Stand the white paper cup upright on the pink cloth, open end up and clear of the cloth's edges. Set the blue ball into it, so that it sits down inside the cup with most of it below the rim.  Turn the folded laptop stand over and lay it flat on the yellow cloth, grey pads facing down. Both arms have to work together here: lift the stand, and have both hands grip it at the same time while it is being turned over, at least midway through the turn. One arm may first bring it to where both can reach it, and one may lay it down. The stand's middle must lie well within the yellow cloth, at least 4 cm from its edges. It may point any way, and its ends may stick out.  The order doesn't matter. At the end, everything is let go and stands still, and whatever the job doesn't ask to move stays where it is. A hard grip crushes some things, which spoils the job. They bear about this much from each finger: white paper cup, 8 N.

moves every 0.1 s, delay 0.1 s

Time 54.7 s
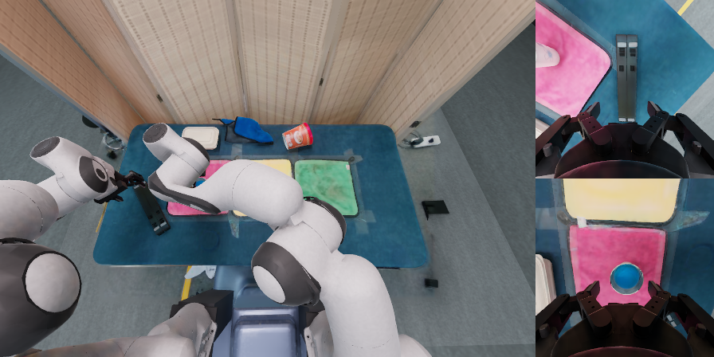C566 R425691334500600502504502400085e516599260 L363687319501600500420501440085e417561236

R527465492499498512500 L491549501
R534473491499498514500 L492544501
R538479489500498517500 L493539502
R538483489500498518500 L493534504
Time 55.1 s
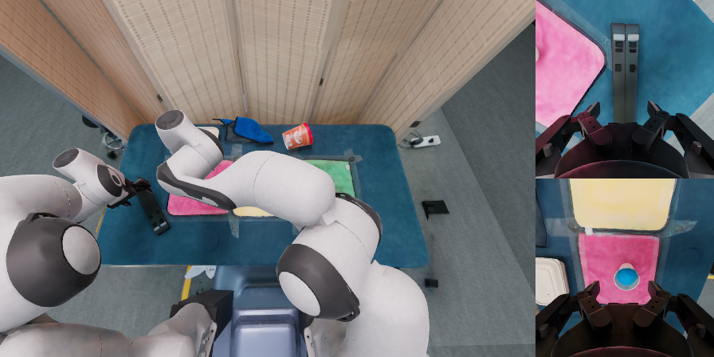C566 R433678334488599501503502400085e529586257 L362702319501600499421500439085e416566246

R542483489500498518500 L493530504
R543481488501498519500 L493528505
R540480489502499519500 L494526505
R540479490503499519500 L495523505
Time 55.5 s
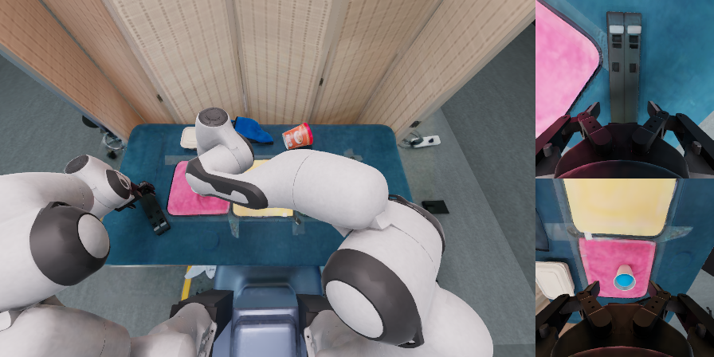C566 R445673333469595500503502400085e544576252 L362710318501600499421500439085e414570251

R541478491503499519500 L495521504
R539478492503499518500 L495519504
R539476494503499519500 L495515504
R539475496503500519500 L495513504
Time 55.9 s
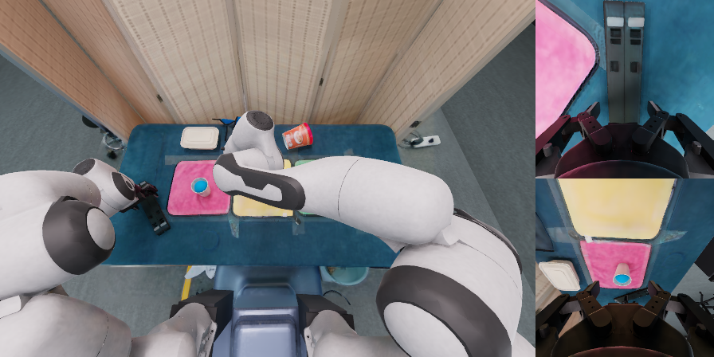C566 R458667330452588501503503400085e558570245 L362716319501600498421500439085e413573254

R536475497504500519500 L495511504
R537474499504500520500 L495508504
R535473500504500521500 L495506504
R531472502504500523500 L496505504
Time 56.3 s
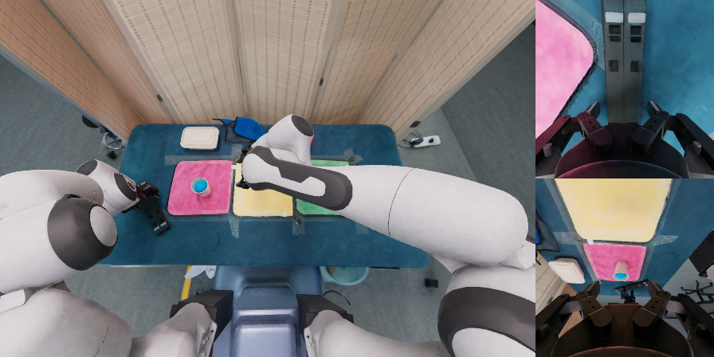C566 R473663328440580501503504400085e572568239 L362718319501600498421500439085e413574255

R529468503504500525500 L496504504
R529465504504500527500 L497504503
R528463505504500528500 L497504501
R530461505504500529500 L498502501
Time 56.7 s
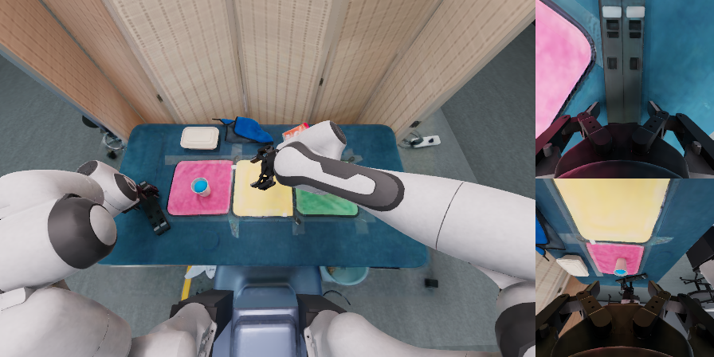C566 R485659326429570503502505400085e587571233 L361718319500600500420500440085e412575256

R532459504504500529500
R531458503504500529500
R531458503504500527500
R527460504504500525500
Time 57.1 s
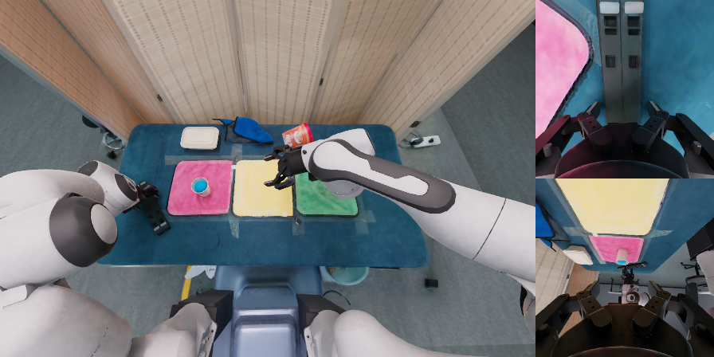C566 R497654326417555504500506400085e603579228 L360719320500600500420500440085e412575256

R523462504504500522500
R519465505504500520500
R513469506504500516500
R511471506505500514500
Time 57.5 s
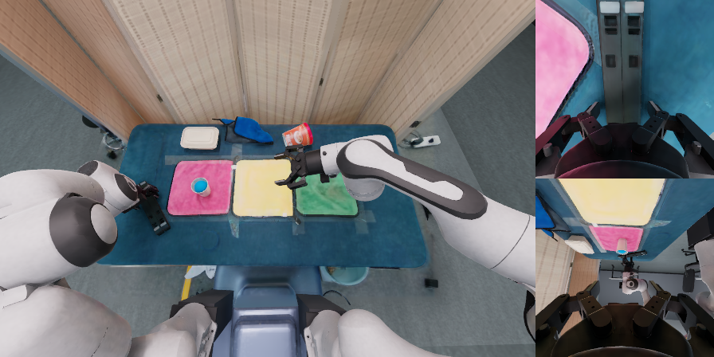C566 R505650325409542503499506400085e613587223 L360719320500600500420500440085e412575256

R510472507505501513500
R510473507505501512500
R511474507504501512500
R512474507504501511500
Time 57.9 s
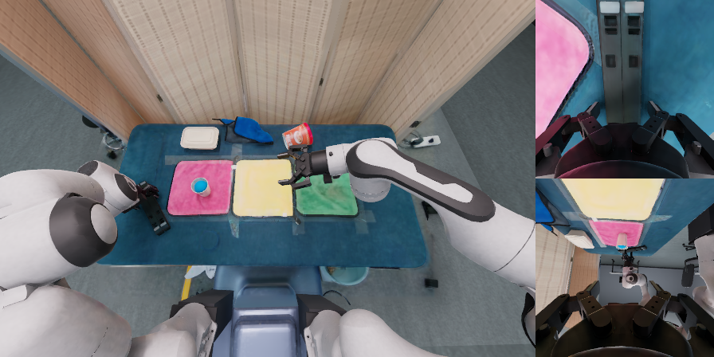C566 R507648324407536503499506400085e617591221 L360719320500600500420500440085e412575256

R513474508504501511500
R512474508505501511500
R509476509505501510500
R507477510505501509500
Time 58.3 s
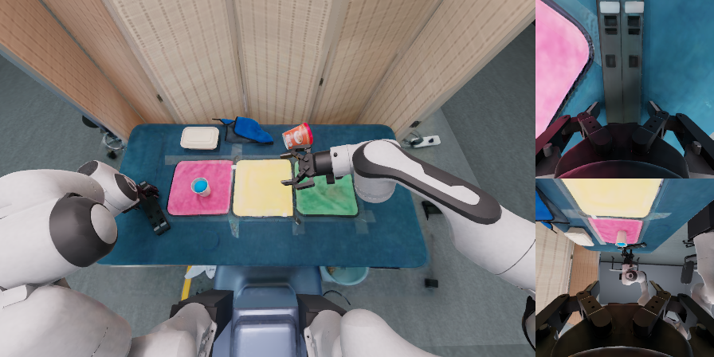C566 R509646324406533503499506400085e618592220 L360719320500600500420500440085e412575256

R505478510504501508500
R505478510504501508500
R505479510504502508500
R505481509504501507500
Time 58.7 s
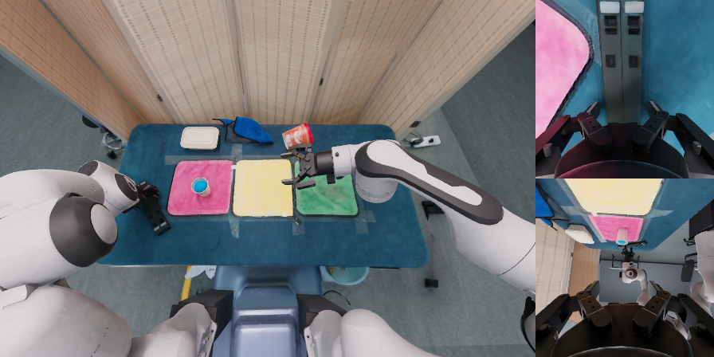C566 R509645324405531503499507400085e619594220 L360719320500600500420500440085e412575256

R505487507503501505500
R503493504501501503500
R500498501
R498501499
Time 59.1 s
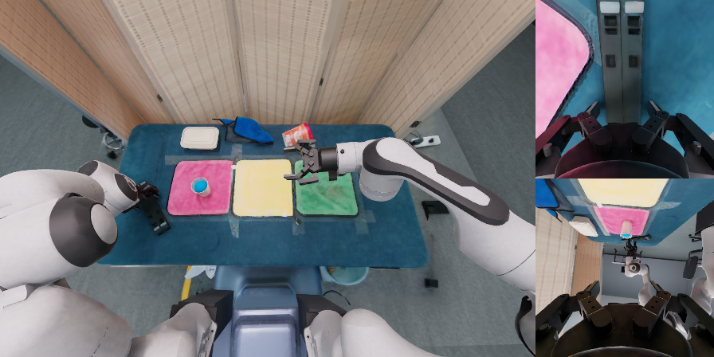C566 R511641326403525506497510401085e621597219 L360719320500600500420500440085e412575256

R498502499
R498502499
R498503499
R498503499
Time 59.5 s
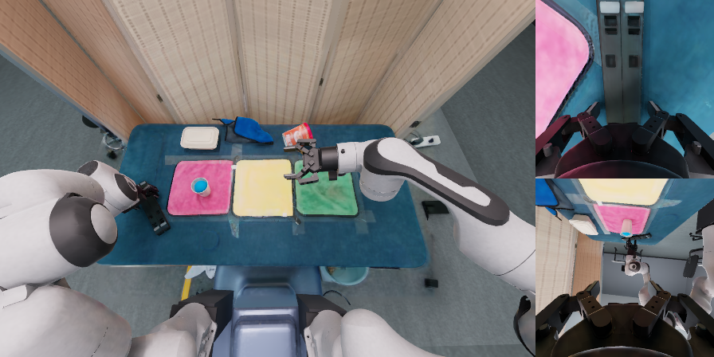C566 R511640326403524506497510401085e622597219 L360719320500600500420500440085e412575256

R499504499
R499504499
R499503500
R500503500
R500503501
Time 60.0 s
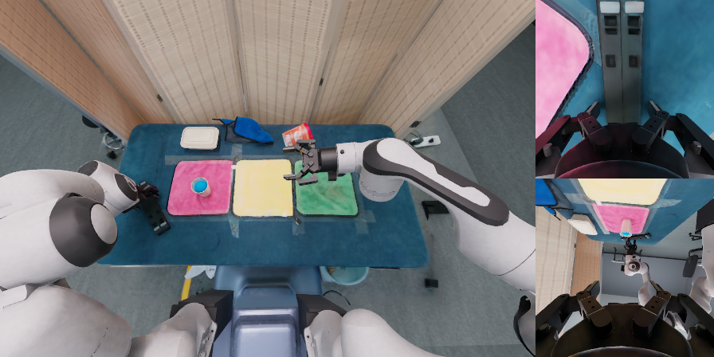C566 R511640326403524505497510401085e622597219 L360719320500600500420500440085e412575256

R500503501
R500503501
R500503501
R500502501
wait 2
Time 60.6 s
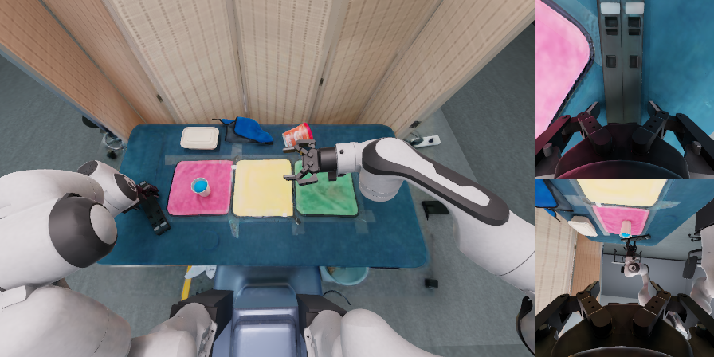C566 R511641326403526505497510401085e621596219 L360719320500600500420500440085e412575256

hold
hold
hold
L500500500500500500460
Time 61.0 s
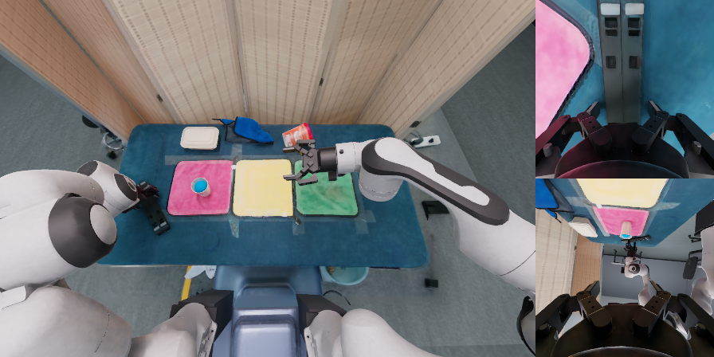C566 R511641326404526505497510401085e621596219 L360719320500600500420500440085e412575256

L500500500500500500460
L500500500500500500460
L500500500500500500460
L500501500500500500466
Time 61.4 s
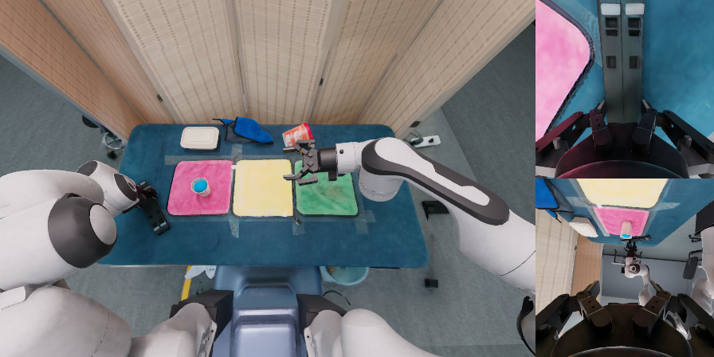C566 R511641326404526506497510401085e621596219 L360719320500600500420500440059e412575256

L500501500500500500466
L500501501500500500466
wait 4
L500497501
L500493501
L500482501
L500471500
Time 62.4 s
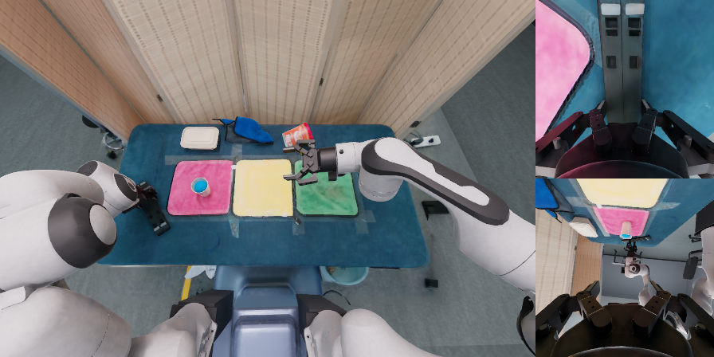C566 R511641326404526506497510401085e621596219 L361718320501600500420500440059e412574255

L499453500
L499439499
L499430497
L499427495
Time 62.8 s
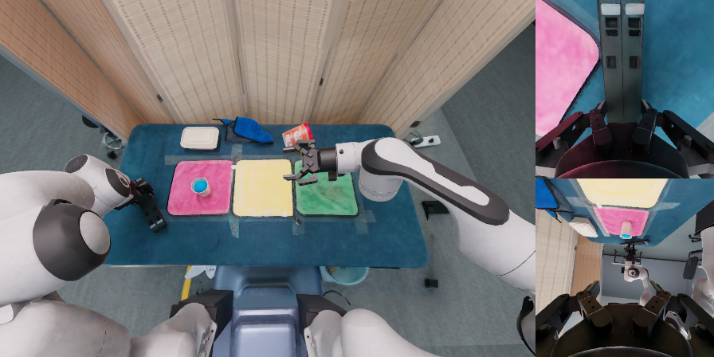C566 R511641326404526506497510401085e621596219 L361708321502600501420502441059e414570250

L499436493
L499446492
L498467492499499503490
L497484493498499503490
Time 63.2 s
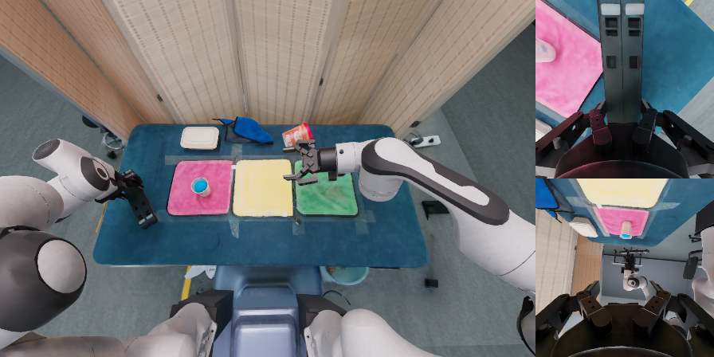C566 R511641326404526506497510401085e621596219 L361689321503600502420504441059e416563239

L496495493498499504490
L495500494497500504490
L495500495497500504490
L494498496498500504490
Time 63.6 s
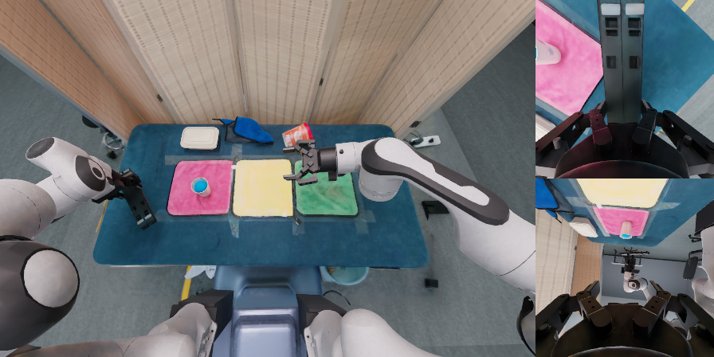C566 R511641326404526506497510401085e621596219 L362687320503600502420503440059e416561236

L494498498499500503490
L496498499
L497498500
L498498501
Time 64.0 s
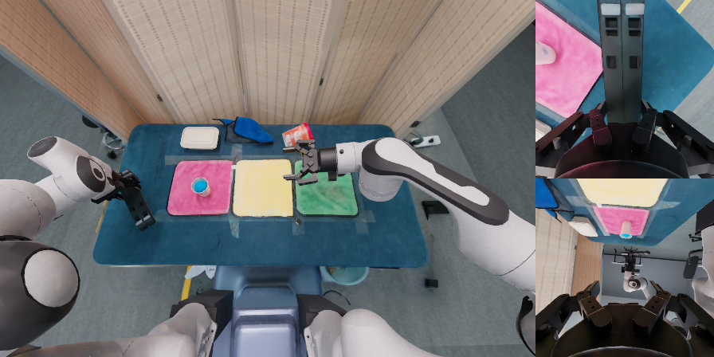C566 R511641326403526506497510401085e621596219 L361687319501600500420500440059e416561236

L499498501
L500498501
hold
hold
hold
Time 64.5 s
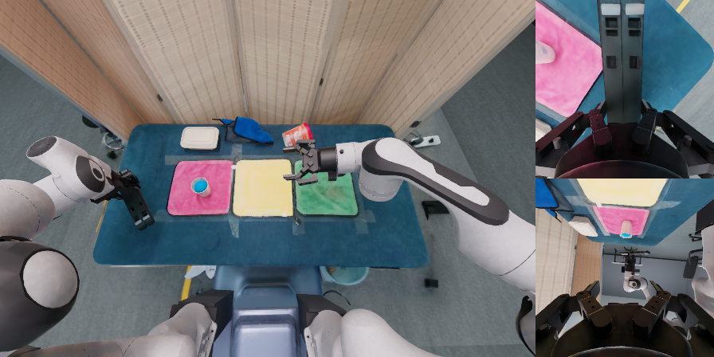C566 R511641326403525506497510401085e621596219 L360686320500600500420500440059e416561236

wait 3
R500500500500500502500 L506498500499499498490
R500499499500500504500 L512495500499498497490
R499497498501500508500 L526488500499496494490
R498495497501500512500 L538481500499494490490
R498495498502499512500 L536481500499494490490
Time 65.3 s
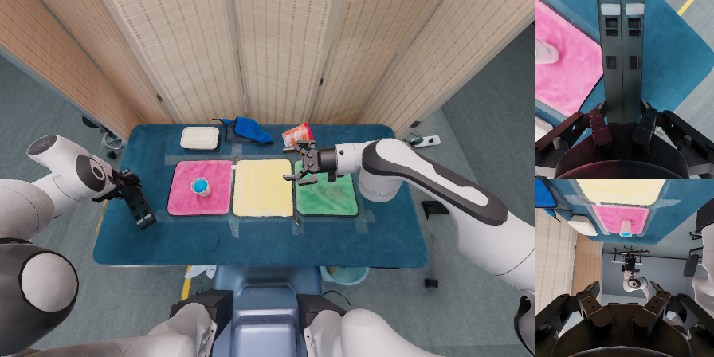C566 R510641326403523505496508400085e622598219 L363685320502600499421501438059e417560235

R498494498503499514500 L541479501500494489490
R498493498504500516500 L544479502500493487490
R498491497504500518500 L549478502500492486490
R499492497504500515500 L541482502500493488490
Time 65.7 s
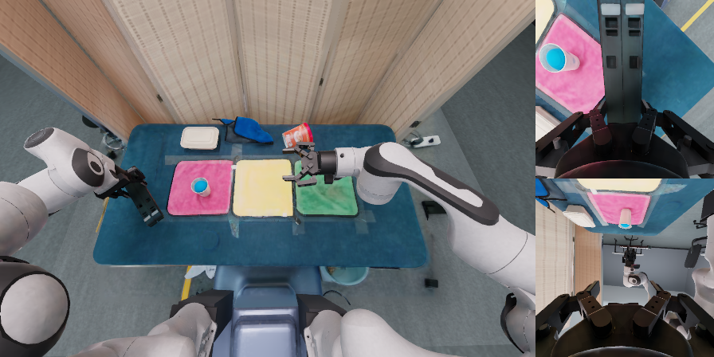C566 R510640325401512505496507400085e625606220 L373679320509600498425506434059e418558230

R499492497504500515500 L542481503500493487490
R499491497504500516500 L545480503499493486490
R499490497504500517500 L549478503499492485490
R500491497504500514500 L541481504500493488490
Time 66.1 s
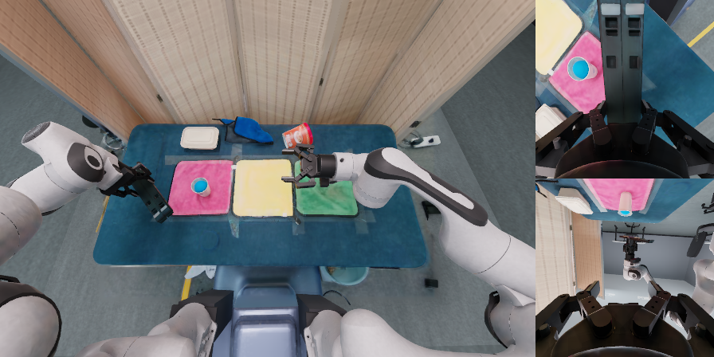C566 R509639324400498506494507400085e628615220 L384673320519598497431511429059e419557226

R500491497504500515500 L542480505500493488490
R501490496505500516500 L545478504499493487490
R501489495505500517500 L550476504498492485490
R501490496505500515500e502517501 L542480504499494487490
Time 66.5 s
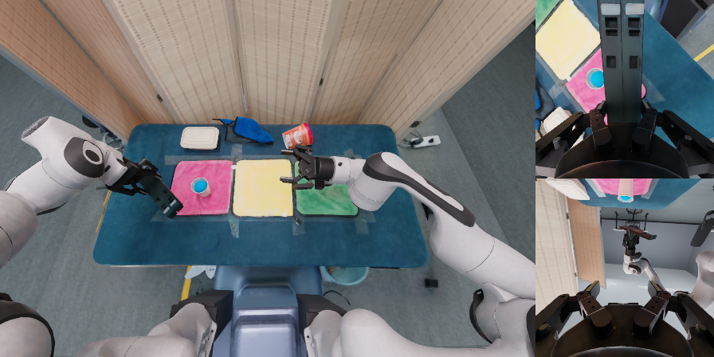C566 R508638324401486506493507400085e630624220 L395668320528596497437516424059e420556223

R502490496504500515500e501512502 L542478505499494487490
R502491496504500514500 L544477505498493487490
R503491497505500513500 L549474506498492486490
R504491498505501511500 L541478506499494488490
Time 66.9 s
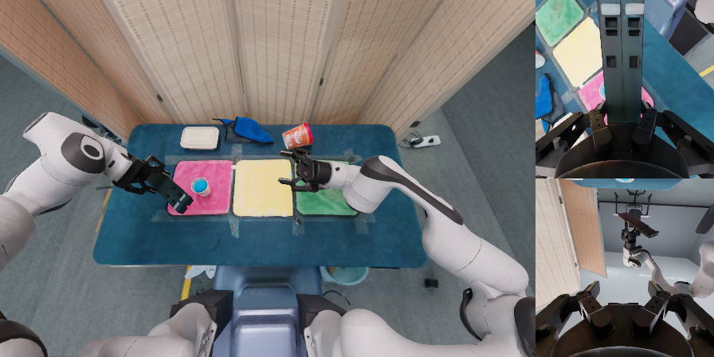C566 R507636322404472506492506400085e630629221 L406663320537593496443519420059e421555220

R505491499505501511500e498499504 L543477507499494487490
R505491500504501511500e498495505 L545477506498494486490
R505493500505501510500 L550476506497493485490
R505496501505501506500 L541480506498494487490
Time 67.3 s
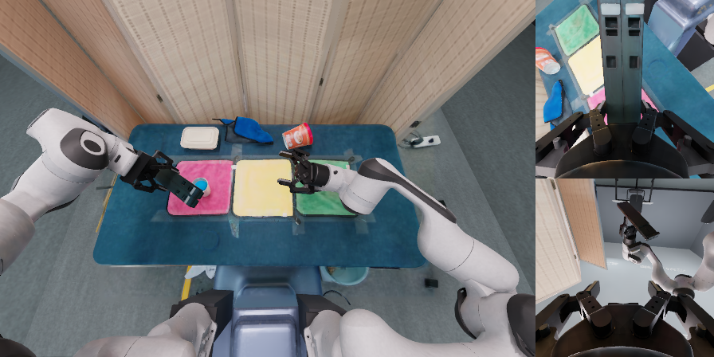C566 R507635321407463506491505401085e630632222 L415658320544590497449522417059e422554218

R505496503505501504500e497482507 L544481507497494487490
R506495504504501503500e496477506 L547481507497493486490
R506496504504501501500 L552481507496493485490
R506499504504501499500 L543483507497494487490
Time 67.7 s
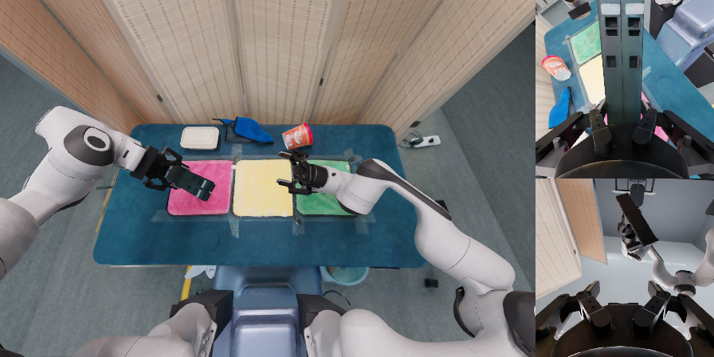C566 R507634321410456506491505401085e630632223 L428654321554584496458523412059e422554216

R506500503505501497500 L545484506497495486490
R505501502504500497500e496467505 L547484506496494485490
R503502501503500496500e496468505 L553484505496493484490
R499504500501500496500 L544487505496494487490
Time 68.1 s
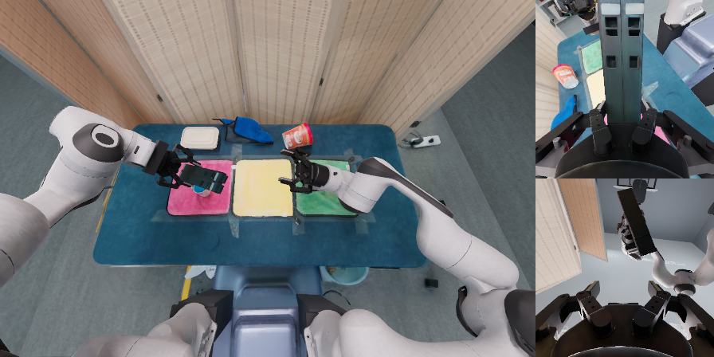C566 R508633322411454506490508401085e629630223 L440651321562578495465523409059e423554217

R497505499501499496500 L545487505496494487490
R498503499 L547486505495494486490
L552484506495493484490
L544486506496495486490
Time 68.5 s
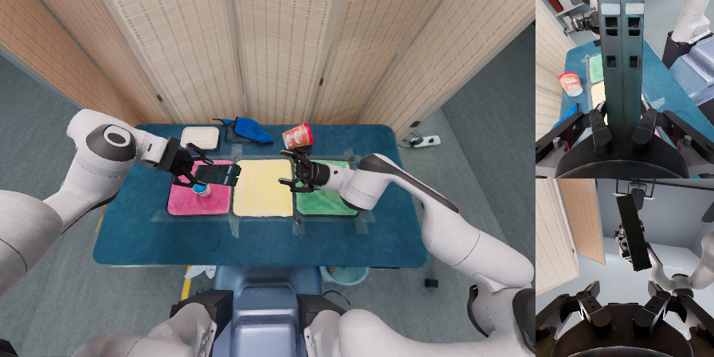C566 R508634322409459504491510401085e628623225 L452649322570571495472521406059e424554217

R502500500e501501499 L545487506496495486490
R502499500e500501499 L546486507495494485490
R501498500 L551486508494494484490
L542488508495495487490
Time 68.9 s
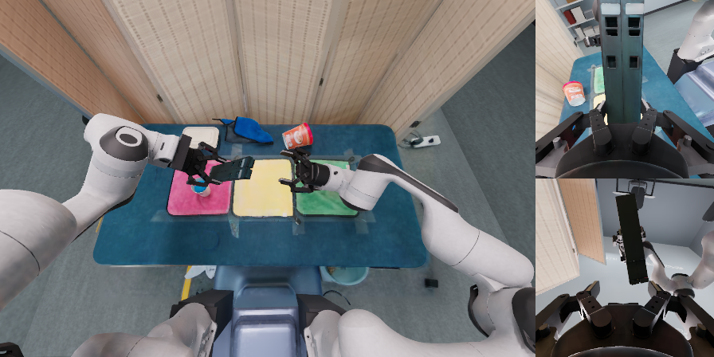C566 R508634322409458504491509401085e628622225 L464646322577563495479519404059e425554217

R500498500 L542489508495496487490
R500498501 L540490510495495487490
L539490511495495487490
L535492511495496488490
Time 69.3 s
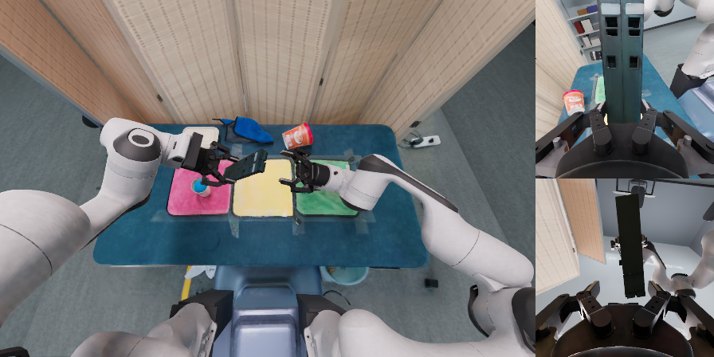C566 R508634322410458504491509401085e628622225 L476643321583556495484515402059e427554217

L528494512496497490490
L524495512497497491490
L521494513497497491490
L520494513498497491490
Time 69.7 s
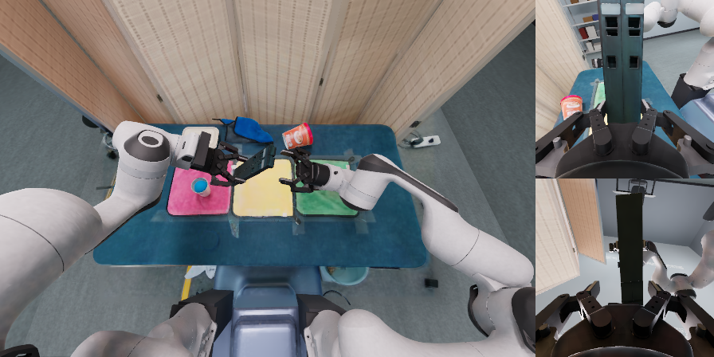C566 R508634322410457504491509401085e628622225 L482643321586551495487512402059e427554218

L519494512498498492490
L519494512498498492490
L519494512498498492490
L519494512498498492490
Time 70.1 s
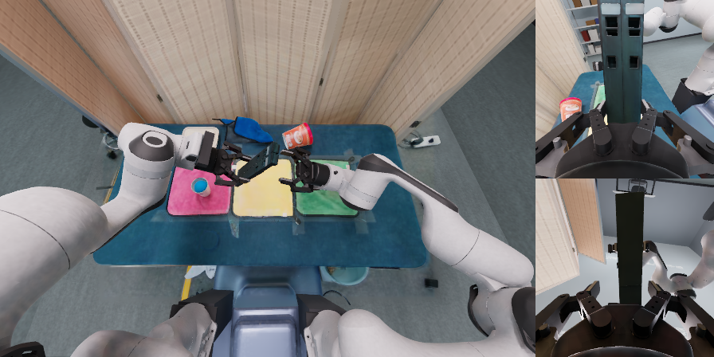C566 R508634322410457504491510401085e628622225 L485642321587549495488510401059e428554219

L516494512499498492490
L513495512499498493490
L510495513499498494490
L509495512500499494490
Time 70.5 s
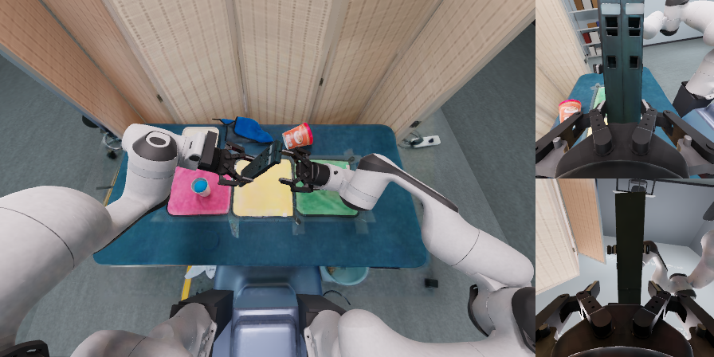C566 R508634322410457504491510401085e628622225 L488642321588547495489509401059e428554219

L509495512500499494490
L509495512500499494490
L507496512500499495490
L504498511501500497490
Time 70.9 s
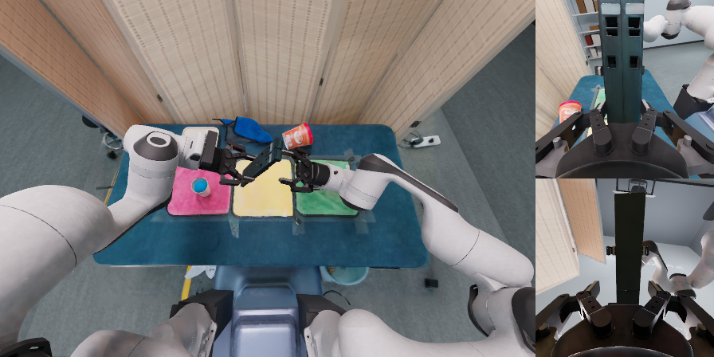C566 R508634322410457504491510401085e628622225 L489641322590544495491508401059e429555220

L502499508
L500499505
L498499502
L498499499
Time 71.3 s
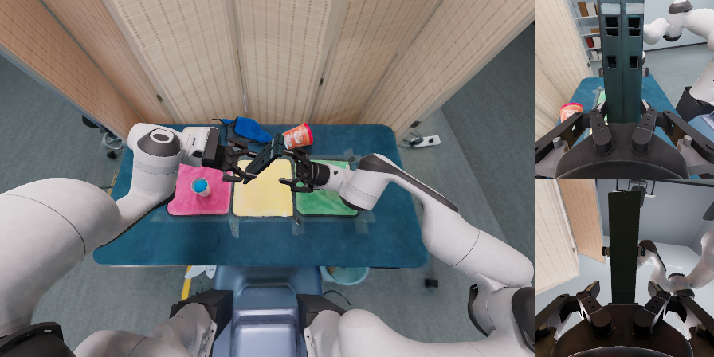C566 R508634322410457504491510401085e628622225 L490641324590543495491509401059e429555223

L498499498
L499499498
L500499498
L500499497
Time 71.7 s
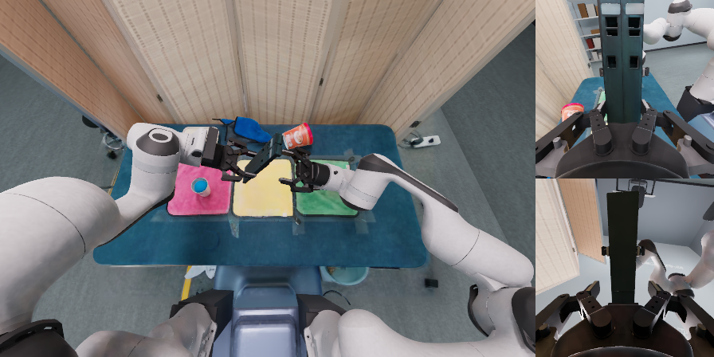C566 R508634322410457504491510401085e628622225 L490641325591542495490510401059e429555223

L500499497
L499499498
L499499498
L499499498
L499499498
L499499498
L499499498
L499499498
L499499498
L499499498
L500500498
L500501498
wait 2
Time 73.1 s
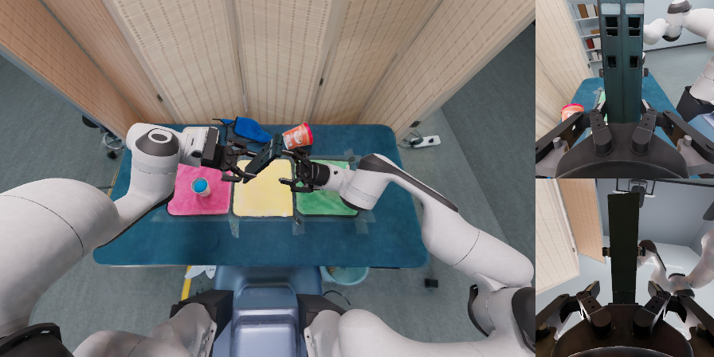C566 R508634322410457504491510401085e628622225 L490640324591542495490510401059e429555222

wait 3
R496498500
R493496500
R483492500
R474488500
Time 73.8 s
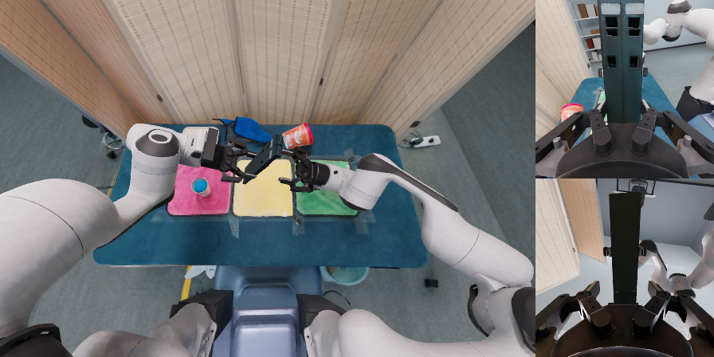C566 R508633322410457505490509401085e628622226 L490640324591542495490509401059e429555222

R466485499
R462484498
R472489497
R477490497e494497511
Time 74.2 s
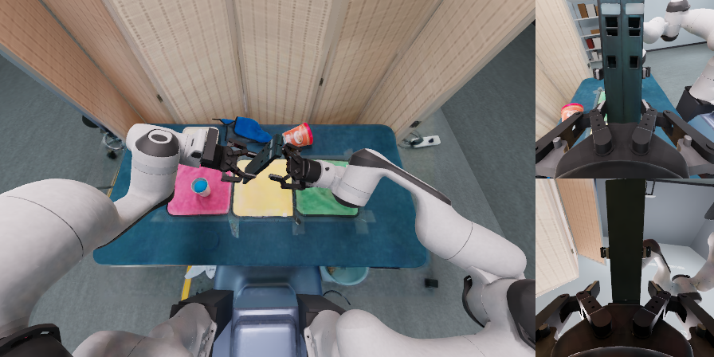C566 R499629323409458505491508401085e626621230 L490641324591542495491509401059e429555222

R482491498e495498509
R486493499
R487494498
R491496498501501500460
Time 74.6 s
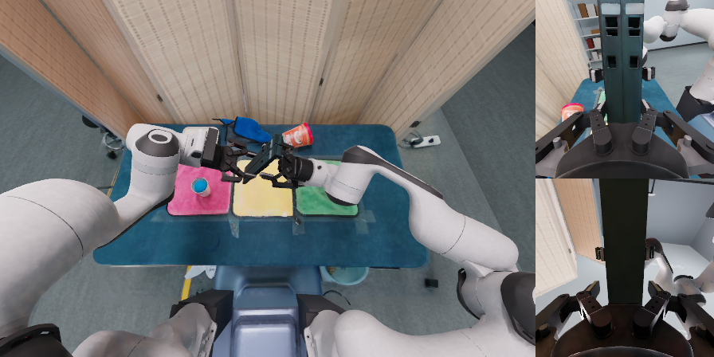C566 R493627323410457504491508401085e624621233 L490641324590542496491510401059e429555222

R495498498501501500460
R497499498501501500460
R498500498501501500460
R499500498501501500467 L501500498
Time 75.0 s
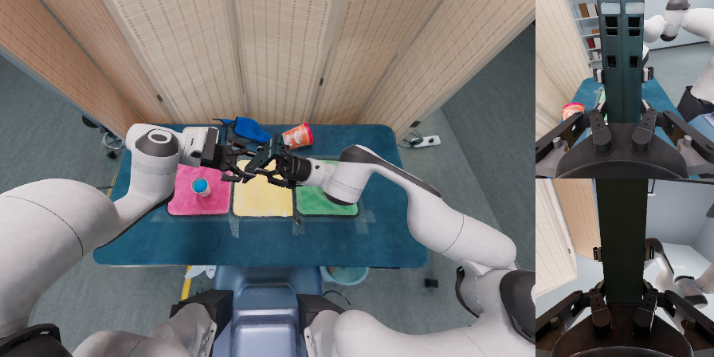C566 R492626323410457505491508401059e623621234 L490640324590542496491510401059e429555222

R499500498501501500467 L501500498
R499500498501501500467 L501500498
R499500498 L501500498
R499500498 L501500498
R499500498
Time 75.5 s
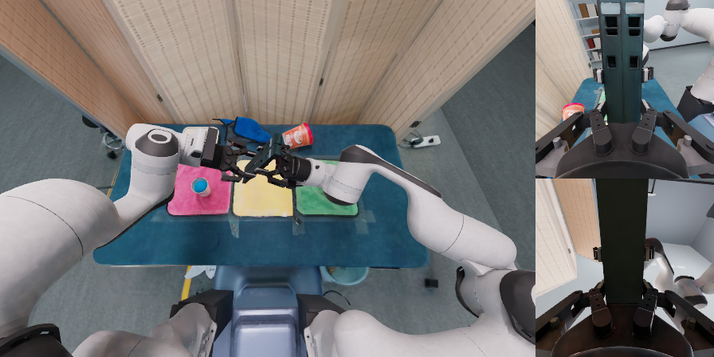C566 R492626323410457505491508401059e623621234 L490640324590542496491510401059e429555222

R498500499
R497500499500500494490 L502501499499500495490
R496500499500500489490 L503501499499500490490
R495501500500500482490 L505501499498500482490
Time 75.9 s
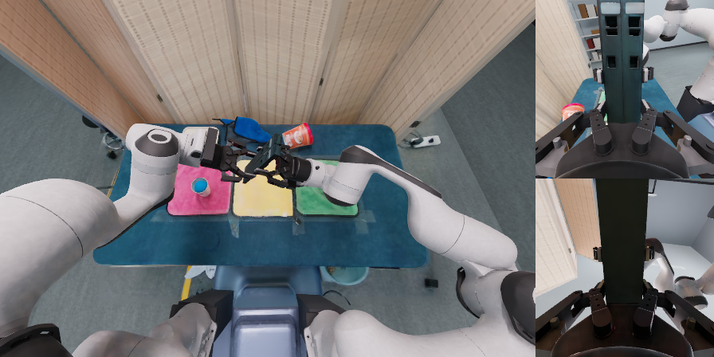C566 R492626323409458505490509401059e623619233 L490640324591542496491510401059e429555223

R494503501499499475490 L507503500498500476490
R494507503498499469490 L509506502498500471490
R494510504497498465490 L510507503498499469490
R494511504497498463490 L510507504498499469490
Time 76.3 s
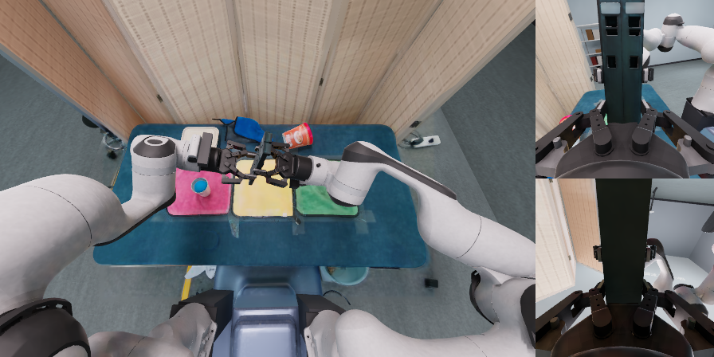C566 R490624322404473507490511401059e622610230 L491639323597522494492511401059e429557228

R494511504497498463490 L509507504498499469490
R494511504497499463490 L508506503498499470490
R494511504497499464490 L508505503498499470490
R495511505497499465490 L508505504498500471490
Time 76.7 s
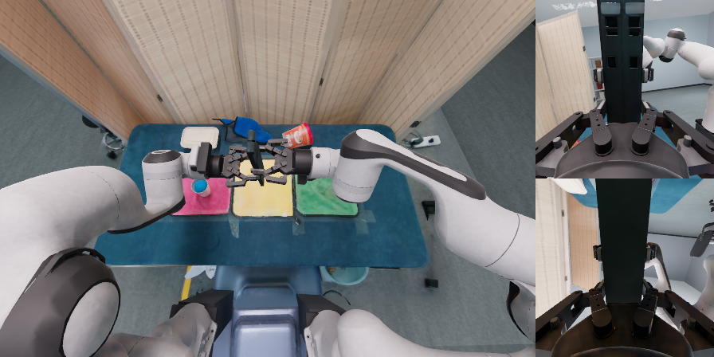C566 R488625322400499506493511401059e615592226 L493639323600496495495511401059e429561238

R496511506497499466490 L508505505498500472490
R497510507498499469490 L508504506499500476490
R499509508498499473490 L507504507499500479490
R500507507498499480490 L506504507499500486490
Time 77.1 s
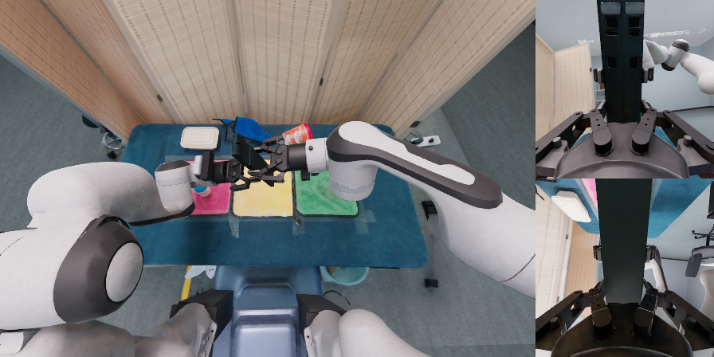C566 R486627321404528506497511401059e602575221 L494639322594467495498510400059e429568250

R502505507498499486490 L505503507499500491490
R503503506499499490490 L504503506500500495490
R503501505499499493490 L504501505500500496490
R503500505499499494490 L503501505500500497490
